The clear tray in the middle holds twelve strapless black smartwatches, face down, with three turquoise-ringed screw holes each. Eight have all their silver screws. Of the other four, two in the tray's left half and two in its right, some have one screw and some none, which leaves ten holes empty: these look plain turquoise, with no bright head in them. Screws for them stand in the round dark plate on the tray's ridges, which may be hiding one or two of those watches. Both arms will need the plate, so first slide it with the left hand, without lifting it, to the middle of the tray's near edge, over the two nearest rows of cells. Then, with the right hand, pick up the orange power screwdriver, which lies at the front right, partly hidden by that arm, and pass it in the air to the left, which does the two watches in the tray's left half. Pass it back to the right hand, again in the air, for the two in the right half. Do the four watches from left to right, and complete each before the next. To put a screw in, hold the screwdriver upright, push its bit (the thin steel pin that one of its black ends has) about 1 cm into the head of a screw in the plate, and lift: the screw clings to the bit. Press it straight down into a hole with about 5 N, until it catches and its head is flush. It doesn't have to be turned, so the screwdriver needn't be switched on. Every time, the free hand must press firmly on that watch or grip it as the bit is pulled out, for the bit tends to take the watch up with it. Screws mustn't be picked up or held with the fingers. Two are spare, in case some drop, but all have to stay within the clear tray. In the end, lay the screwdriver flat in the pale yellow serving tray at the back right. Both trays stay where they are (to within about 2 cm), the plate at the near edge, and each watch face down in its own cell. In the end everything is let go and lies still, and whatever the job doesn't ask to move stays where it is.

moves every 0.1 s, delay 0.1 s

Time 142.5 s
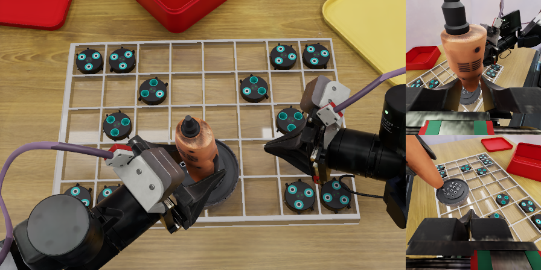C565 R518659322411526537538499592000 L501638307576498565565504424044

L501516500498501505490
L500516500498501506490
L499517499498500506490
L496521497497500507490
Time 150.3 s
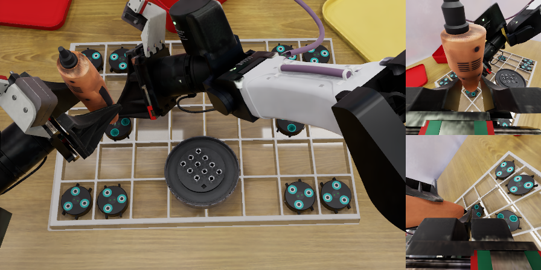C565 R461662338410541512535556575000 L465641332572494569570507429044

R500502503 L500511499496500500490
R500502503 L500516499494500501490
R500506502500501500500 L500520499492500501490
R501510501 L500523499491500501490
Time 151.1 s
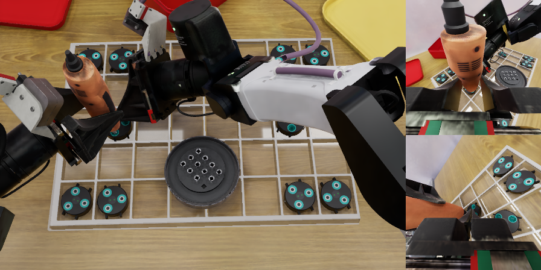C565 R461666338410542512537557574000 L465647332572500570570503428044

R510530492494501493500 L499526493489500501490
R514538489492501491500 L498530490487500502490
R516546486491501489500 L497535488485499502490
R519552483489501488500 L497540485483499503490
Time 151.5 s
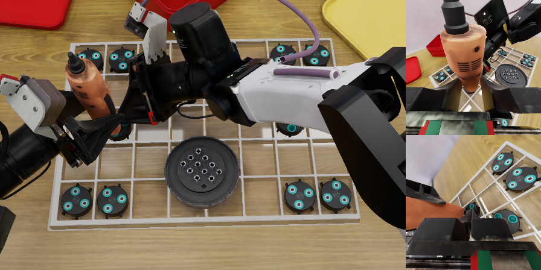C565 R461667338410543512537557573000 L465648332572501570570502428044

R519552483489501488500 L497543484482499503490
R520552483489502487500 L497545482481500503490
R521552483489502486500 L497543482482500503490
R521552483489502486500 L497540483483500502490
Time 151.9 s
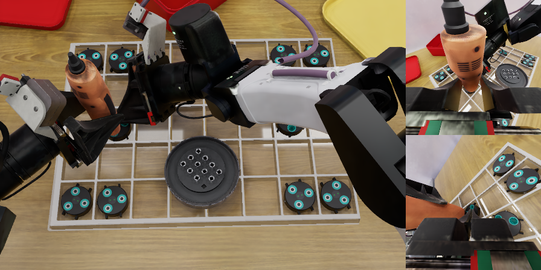C565 R461667338409541511535558574000 L465649332571502570570502429044

R521552483489502486500 L498532486487500502490
R521552483489502486500 L498523489490500501490
R521552483489502486500 L499512494494500501490
R521552483489502486500 L500502498499500500490
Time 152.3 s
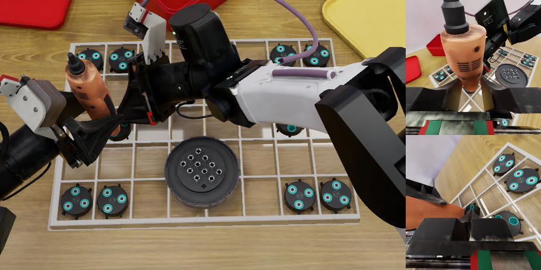C565 R461667338409541511535558574000 L465649332571502570570502429044

R521552483489502486500 L500496499501500500490
R522552483489502486500 L500491499503500499490
R521552483489502486500 L500486499504500499490
R522552483489502486500 L500482499506500499490
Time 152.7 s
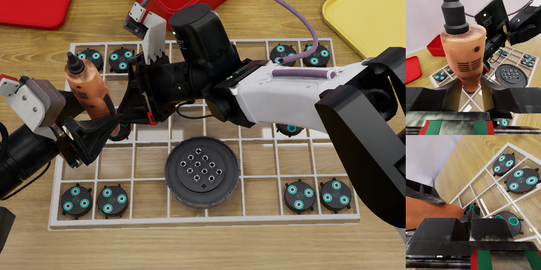C565 R461667338409541511535558574000 L465648332571501570570502429044

R522552483489502486500 L500480498507500499490
R521552483489502486500 L500482498506500499490
R521552483489502486500 L500485498505500499490
R522553483489502486500 L500487498504500499490
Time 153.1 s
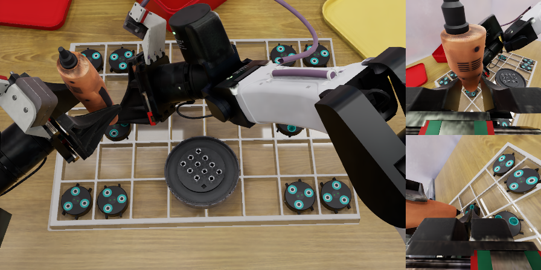C565 R461667338409541511535558574000 L465641332571494570570507429044

R522552483489502486500 L500493498
R522552483489502486500 L500494498502500499490
R522552483489502486500 L500495498
R522552483489502486500 L500494498502500499490
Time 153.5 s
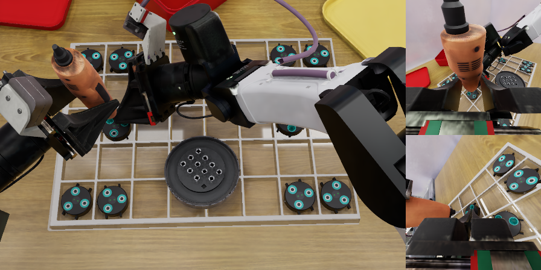C565 R461667338409541511535558574000 L465638332571491570570509429044

R522552483489502486500 L500491498503500499490
R522553483489502486500 L500493498
R522552483489502486500 L500495498
R522552483489502486500 L500497498
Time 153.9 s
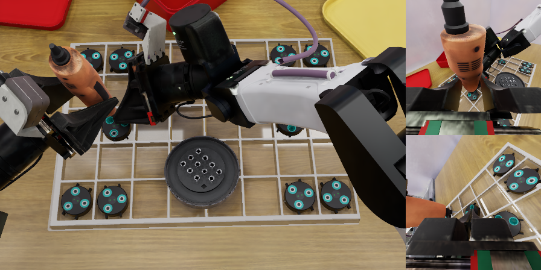C565 R461667338409541511535558574000 L465635331571489569570510429044

R522552483489502486500
R522552483489502486500 L500503499
R522552483489502486500 L500503499
R522552483489502485500 L500503499
R522553483489502485500 L500503499
R522552483489502485500 L500503499
R522552483489502485500 L500503499
R522552483489502485500 L500502499
R522553483489502485500 L500502499
R522552483489502485500 L500503499
R522552483489502485500 L500502499
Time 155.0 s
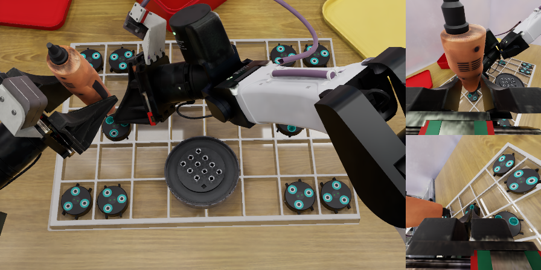C565 R461667338409541511535558574000 L465634331571488569570511429044

R522552483489502485500
R522553483489502485500
R522552483489502485500
R522552483489502485500
R522552483489502485500
R522552483489502485500
R522552483489502485500
R517539487492501489500
R512525491495501492500
R511524492495501493500
R508512495497501495500
R504500499500501497500
R504497499
R504495499
R506489498500500498500 L499502502499499500490
R507484497 L497504503498498500490
R511474498502497498500 L499506503496495500490
R514463500505494499500 L500508502494493499490
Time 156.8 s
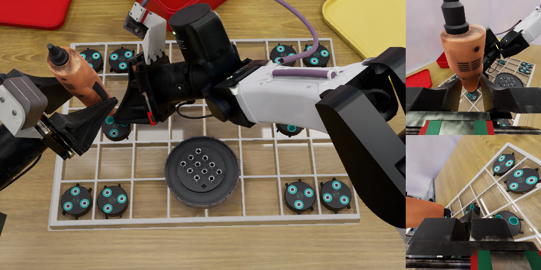C565 R461667338410542511536558573000 L465635331571489569570510429044

R524461501509490500500 L513503495494494498490
R530460500512486502500 L525496486496496497490
R533466501511486502500 L528492484498498497490
R540478497510484501500 L528488484499499497490
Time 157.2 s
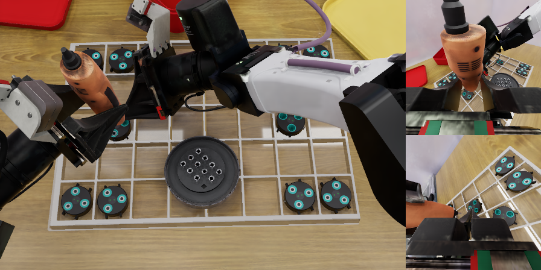C565 R467660339410543507531553579000 L472635326571491570571505430044

R545489490509483499500 L525489486499498497490
R550495485509481499500 L529488484499499496490
R539494485506485500500 L521489489500498497490
R540493484506485500500 L520490491500498497490
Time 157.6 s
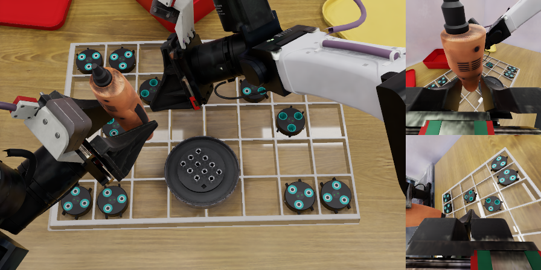C565 R477660339410544501524546585000 L480633320573490568569503427044

R542493483506484500500 L520489492500498497490
R547493482506484500500 L525487490501499497490
R538491484504487501500 L521484493502500497490
R533488489504490502500 L518485497503499497490
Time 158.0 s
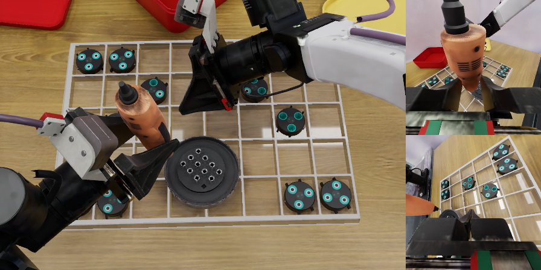C565 R488662338412547495516540590000 L487635314574493567567501426044

R527486490504491503500 L516486500503498497490
R525484493504492504500 L520487499503499498490
R522481495503493504500 L521488498503501498490
R520479498503494505500 L518486501504500498490
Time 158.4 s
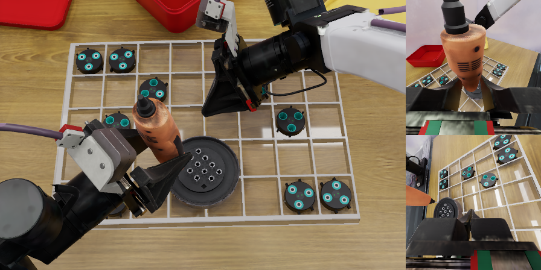C565 R496663338413548491512537592000 L491637311575496566566501425044

R512478497503495505500 L513484504504499497490
R507479495502495505500 L512483504504499497490
R505481493501496504500 L513482503505500497490
R505480494501496504500 L515484502505501497490
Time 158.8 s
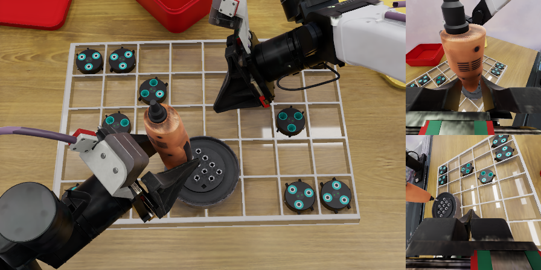C565 R500663339413549491510535593000 L493638310575497566566501425044

R505480496501497505500 L516486500504501498490
R506480497501497505500 L516486500504501497490
R505480497500498505500 L514481502505501496490
R504480496500498505500 L511480504505500496490
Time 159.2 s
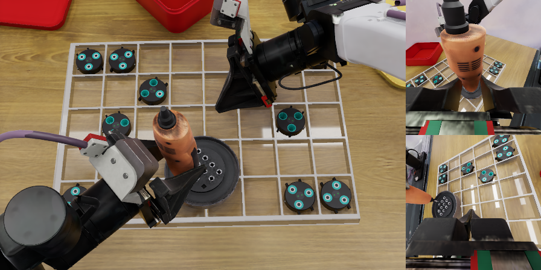C565 R500662339413549491509534594000 L495640309576500565565501424044

R503481495500498505500 L509479506506500496490
R502481495499498505500 L509479505506500496490
R502481495499498505500 L509479505506500495490
R502481495500498505500 L509479505506500495490
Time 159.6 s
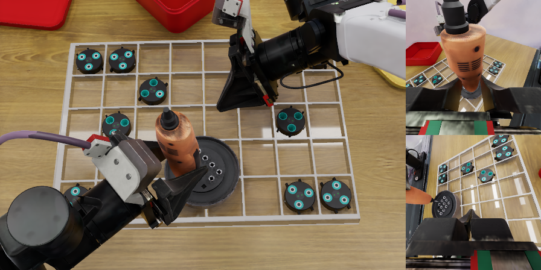C565 R501662339413548490509534594000 L495640309576500565565501424044

R502482496500498504500 L508480504505500496490
R501485497501498503500 L505485502504500497490
R500491497 L502491501503500498490
R500499498 L500496500
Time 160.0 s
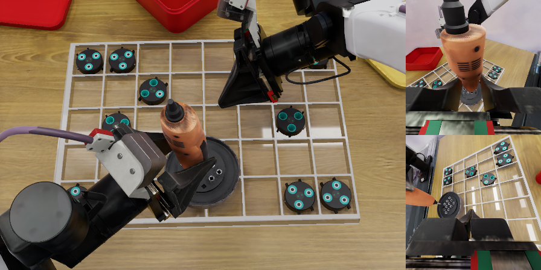C565 R501657338411545489506534594000 L498635310576495565565501424044

R500503499
R500503500
R500503501 L499503499
R500503501 L499503499
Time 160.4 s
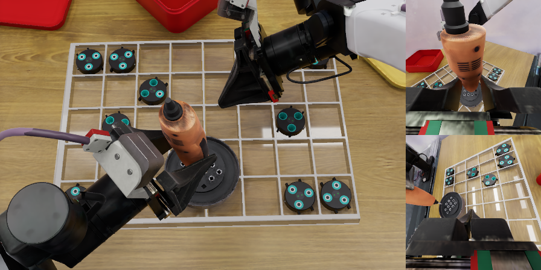C565 R501656338411544489505534594000 L498634310576493565565502424044

R500503501 L499503499
R500503501 L499503499
R500503501 L499503499
R500503501 L499503499
R500503501 L499503499
R500504500 L499503499
R500504500 L499503499
R500504500 L499503499
R500504500 L499503499
R500504500 L499503499
R500503500 L499503499
R500503500 L499503499
R500503500 L499505499498500501490
R500503500 L499506499
R500503500 L500508500497500502490
R500502500 L500510500497500503490
R501502500 L501514500496500504490
L501517501496500504490
